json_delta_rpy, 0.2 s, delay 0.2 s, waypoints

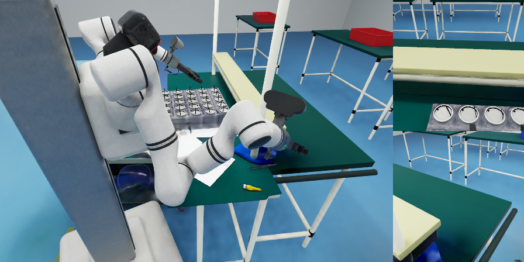R 426 -314 204, 77 24 -58, 30 -95 0, 62. L 423 319 196, 78 -21 -59, -27 -96 -1, 62. Camera -70 -654 629, 36 73 -58, 90 -44 0

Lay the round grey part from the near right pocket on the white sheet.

{"left": {"position": {"x": -26.8, "y": -9.0, "z": -10.0}, "rotation": {"roll": 5.9, "pitch": 6.2, "yaw": -8.9}}}
